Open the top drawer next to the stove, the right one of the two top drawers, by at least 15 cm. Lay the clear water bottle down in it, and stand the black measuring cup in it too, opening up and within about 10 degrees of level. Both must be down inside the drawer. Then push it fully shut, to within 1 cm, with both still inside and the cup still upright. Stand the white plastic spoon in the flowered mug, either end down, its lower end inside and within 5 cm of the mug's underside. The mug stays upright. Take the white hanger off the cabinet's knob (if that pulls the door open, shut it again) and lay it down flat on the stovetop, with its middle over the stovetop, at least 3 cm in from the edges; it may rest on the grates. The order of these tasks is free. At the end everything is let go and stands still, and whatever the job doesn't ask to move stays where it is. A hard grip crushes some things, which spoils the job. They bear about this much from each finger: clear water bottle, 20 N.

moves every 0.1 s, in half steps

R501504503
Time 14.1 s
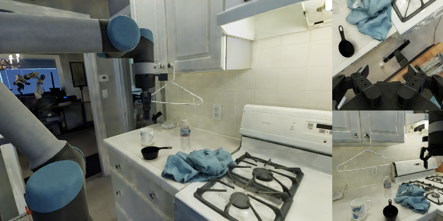C512 R481540401498600498513499401085

R506516507498496499500
R511534515495492496500
R516560528492488494500
R518586540489482491500
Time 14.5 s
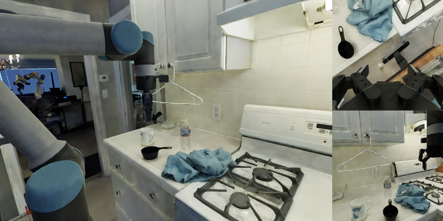C512 R482543403499600497516497401085

R518612551488478488500
R514636560486474486500
R505656567484470482500
R492672570482466480500
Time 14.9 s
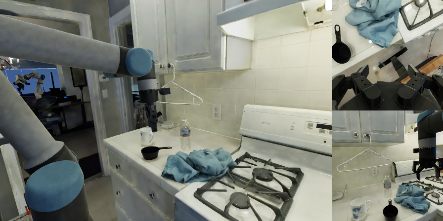C512 R485558410506599492526491404085

R475682572481464477500
R457690567483462473500
R439692559484460472500
R423688546486458470500
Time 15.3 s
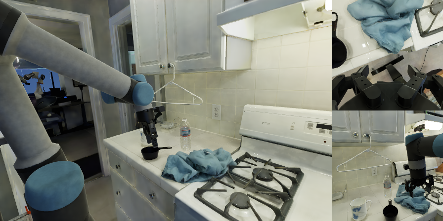C512 R481579419519597487539480410085

R407680531487458469500
R399668514489458469500
R392652499490460468500
R390636483492462468500
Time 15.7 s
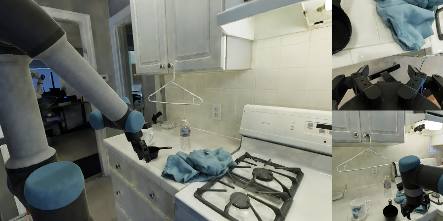C512 R470600422534593487550471419085

R394616469495464470500
R400598459496466472500
R410578452497470475500
R421560450498472478500
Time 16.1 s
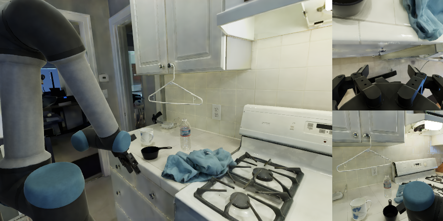C512 R458612419546588492557463427085

R434546451500478480500
R447534456500482485500
R463522465498486488500
R476514475499492493500
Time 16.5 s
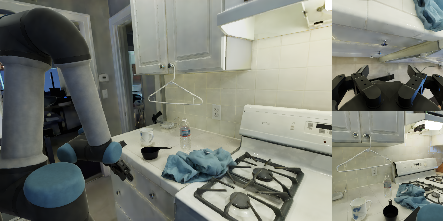C512 R452616414553585496560459432085

R485510483497494497500
R492506488
R495504491
R497504492
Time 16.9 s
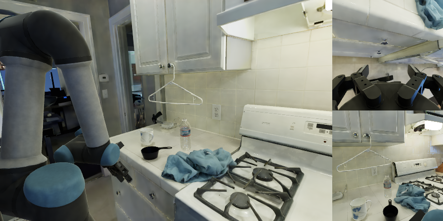C512 R451617413554584497561458433085

R497504492
R498502495
hold
hold
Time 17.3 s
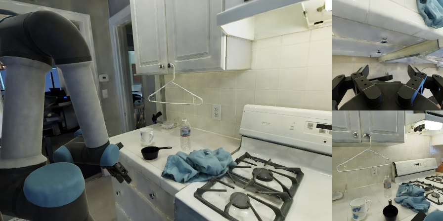C512 R450617412554584496561458433085

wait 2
R505502504
R512508514503500499500
R523518527505498498500
R539532542506498496500
R554546553509496493500
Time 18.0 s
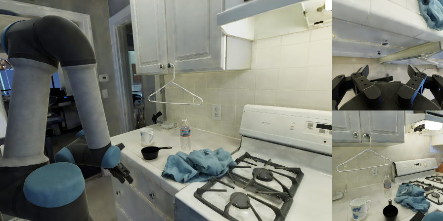C512 R452619415554584497562458434085

R566562560510494491500
R577574560511494489500
R584584554509494489500
R586592544510494487500
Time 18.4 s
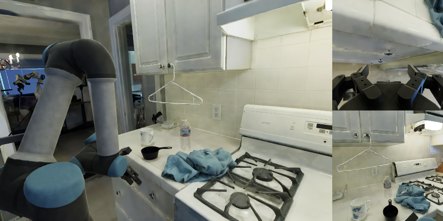C512 R461628422558582502562458434085

R585596531508494486500
R580596516509494484500
R570590503506494485500
R560580492506496485500
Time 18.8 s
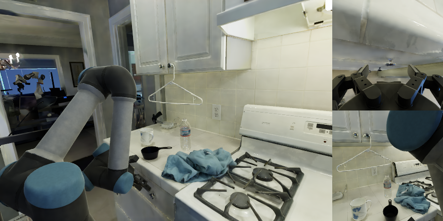C512 R470639424562578506561456434085

R547566487505496487500
R536550487504498491500
R524532490502498494500
R515518495
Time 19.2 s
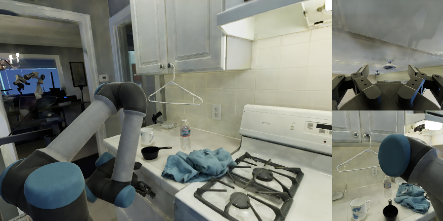C512 R474645423565575508560455434085

R510510498
R504504500
R504502502
hold
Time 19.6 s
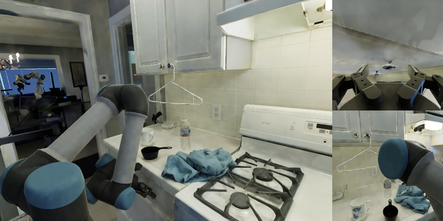C512 R475646423565575508561455435085

hold
hold
R501500498500500500466
R500498494500500500466
R499498493500500500460
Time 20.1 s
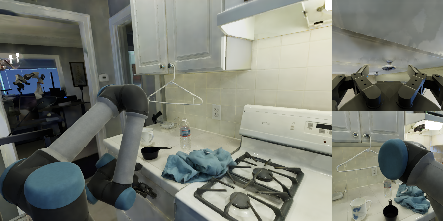C512 R475646423566575509560455434079

R498498495500500500460
R498500495500500500460
R497500497500500500460
R497500497500500500460
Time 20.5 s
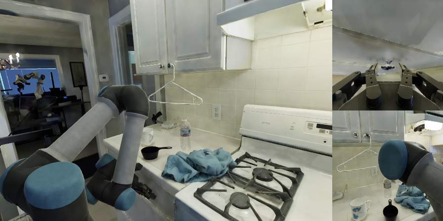C512 R475646423566575509560455434041

R499500497500500500460
R499500497500500500464
R499500497500500500471
R499500497500500500471
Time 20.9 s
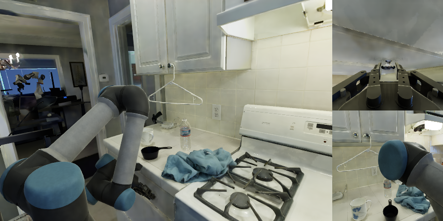C512 R475646422566575509560455434029

R499500497498500499471
hold
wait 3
R491500490497504503490
R484500482493506506490
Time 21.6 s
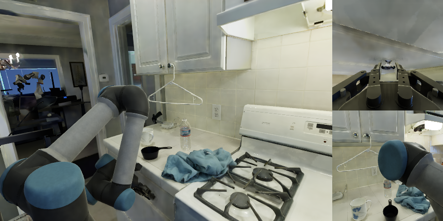C512 R475646422566575509560455434029

R476500475492508510490
R469500470489508511490
R466500466489508511490
R463500465489508511490
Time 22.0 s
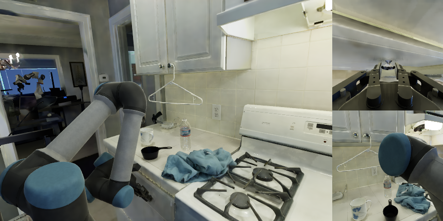C512 R471646419563578504560455434029

R463500463489508511490
R461500462489508511490
R461502462489506511490
R466502466490506509490
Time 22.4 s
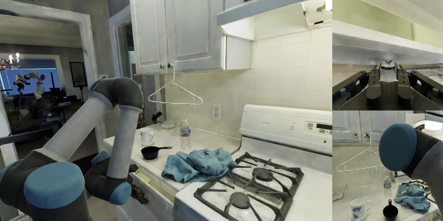C512 R467646415559580499560455434029

R466502466492506508490
R464502466492506508490
R463500465492504508490
R461500462492504508490
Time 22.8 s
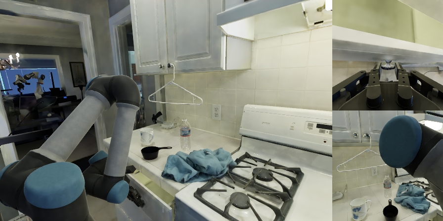C512 R463646411557582496560455434029

R461502462492504508490
R461502462493504506490
R461502462493504506490
R466502466493504506490
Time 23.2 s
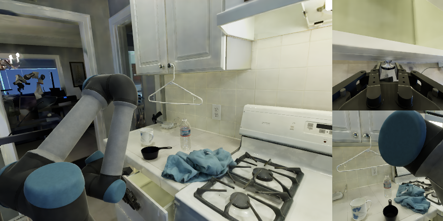C512 R459646407555583493560455434029

R466502466494504504490
R466502466494504504490
R464502466494502504490
R463502463494502504490
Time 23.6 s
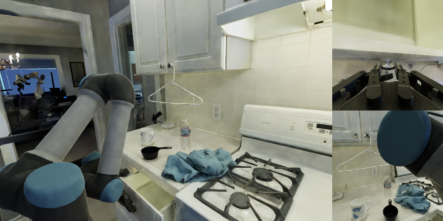C512 R455646404553584491560455434029

R461502462494502504490
R461502462496502505490
R460502462496502505490
R466502466
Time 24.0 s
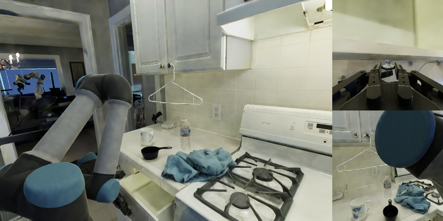C512 R450646400552585490560455434029

R466502466494502504490
R466502466494502504490
R465502464494504504490
R461502462493504506490
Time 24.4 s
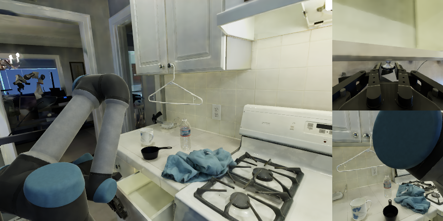C512 R447646396551585488560455434029

R460502462493504506490
R460502462493504506490
R463502463493504506490
R463502463492504508490
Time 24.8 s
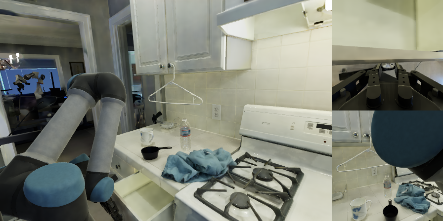C512 R442646392549586486560455434029

R463502463492504508490
R463502463491504507490
R471502471493504506514
R479502478494502504512
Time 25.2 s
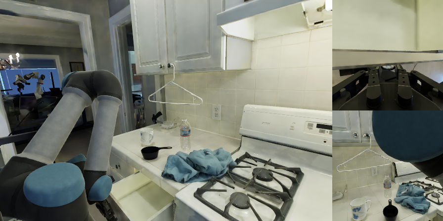C512 R438646389546587483560455434029

R486502486495502502512
R491502490497502503512
R494502493497500503510
R497500497
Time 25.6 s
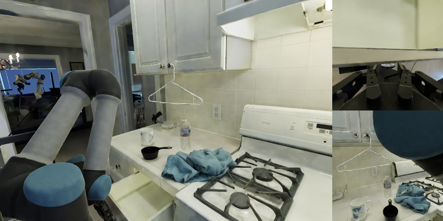C512 R437646387545587481560455434041

hold
hold
hold
hold
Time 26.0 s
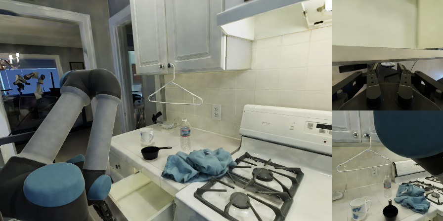C512 R437646387545587481561455434041

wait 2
R498488506
R494478510
R491474511500502500500
R488468514
R485464515501502503500
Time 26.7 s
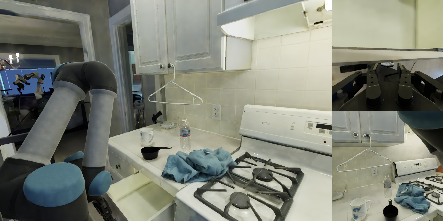C512 R436643388545587481560455434041

R484462517
R483458519500502504500
R483458519
R484458517
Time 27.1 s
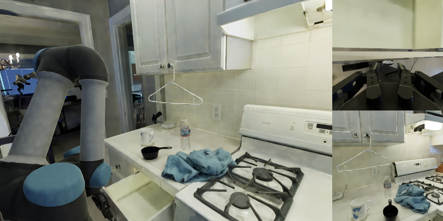C512 R434639390543588481560456434041

R484458517500502504500
R483458519
R483458519500502504500
R483458519
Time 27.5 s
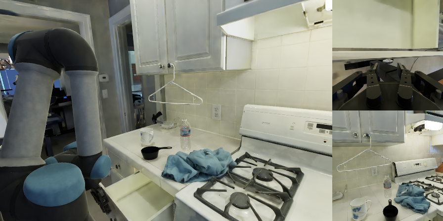C512 R433633392542589480560457433041

R485456520500500504500
R485456520500500504500
R485458520500500504500
R487458521501502507500
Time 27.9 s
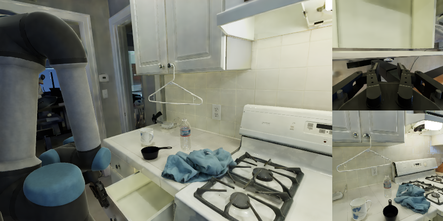C512 R431628394540590480561458433041

R491456522503502508500
R493456523503502508500
R494456524503502508500
R496454524503502508500
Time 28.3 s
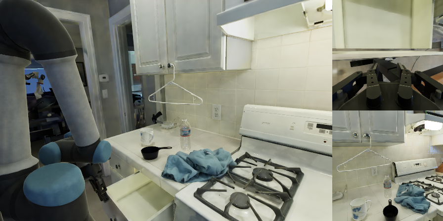C512 R430623397537591481562461432041

R497456523503502508500
R497456523503502508500
R499456523505502509500
R500460522505500509500
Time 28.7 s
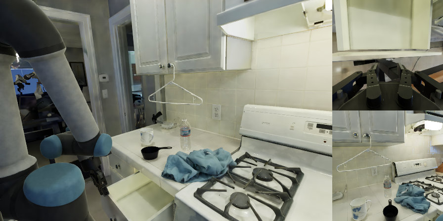C512 R430618399534592482563464431041

R499470517504500506500
R500480511
R500490506
R500494504
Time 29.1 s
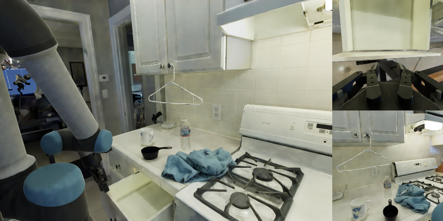C512 R430615400532593483563466431041

R500498504
R500498504
hold
hold
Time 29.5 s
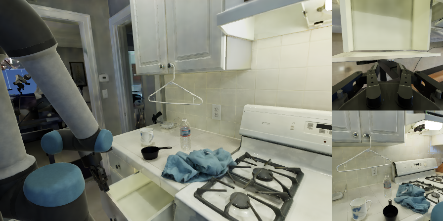C512 R430615401532593483563466431041

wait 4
R502498510501502503500
R517490544508508512500
R540474590518514525500
R579450643532520537500
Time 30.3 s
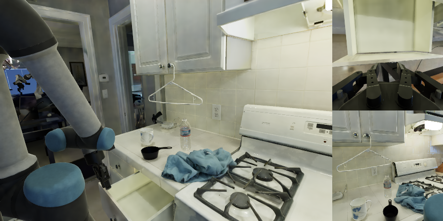C512 R432614406527595485563471428041

R628420683546524545500
R614428653541518537500
R656402660551518534500
R692378653558516526500
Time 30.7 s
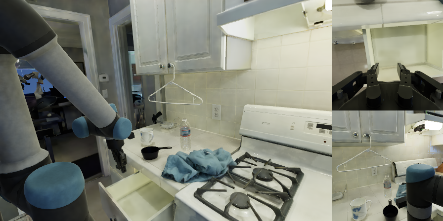C512 R446605426509600501559495419041

R662398617549512518500
R686382605551512513500
R682382582550510505500
R659396562540508502500
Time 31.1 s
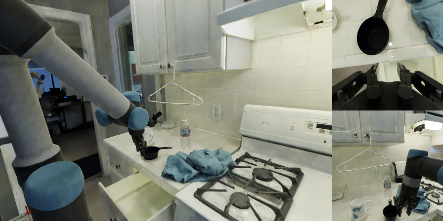C512 R467592439503598522554517418041

R616422539530506500500
R573450522518502499500
R539472510509502499500
R519484506
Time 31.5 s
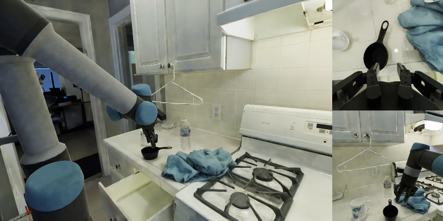C512 R478585443504595531553524419041

R510492502
R504494502
R502496501
hold
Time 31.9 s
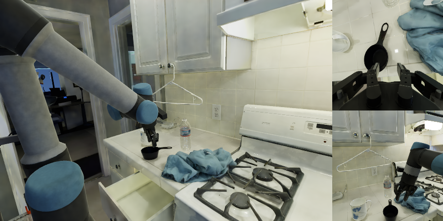C512 R479584443504595531552525419041

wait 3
R500514504
R504542517
R507580531
R505616541
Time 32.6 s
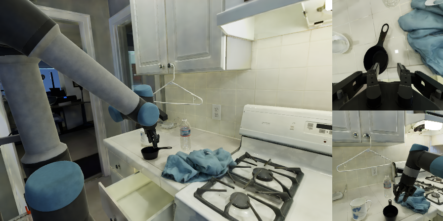C512 R480587445504595532553525419041

R499634543
R494622534
R493590523
R493558512
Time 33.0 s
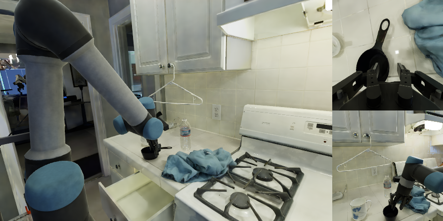C512 R480600450504595532553525419041

R493534506
R493520501
R494514500
R494510498
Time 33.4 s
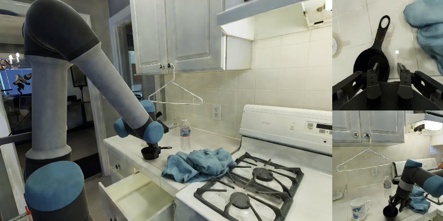C512 R480603451504595532553525419041

R496506498
hold
hold
hold
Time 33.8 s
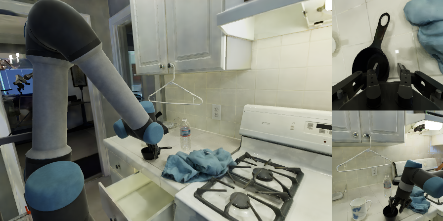C512 R479604450504595531552525419041

hold
hold
hold
hold
R502496501
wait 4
R502498501503500499460
R500500500503500499460
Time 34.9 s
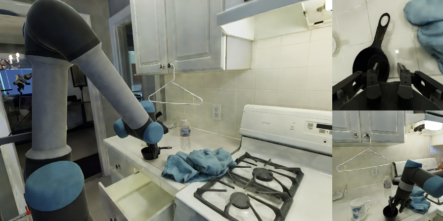C512 R479604450504595532553525419041

R500500500502500501460
hold
R498502499500500500472
R498502499500500500487
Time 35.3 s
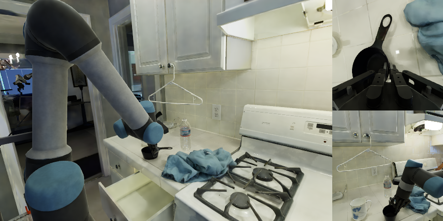C512 R479604451504595532553526419004

hold
hold
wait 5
R500490500
R500478500
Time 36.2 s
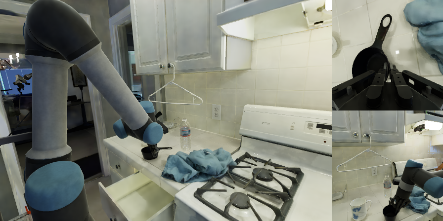C512 R479604450504595532553525419005

R500466500
R500456500
R502450501
R501450503
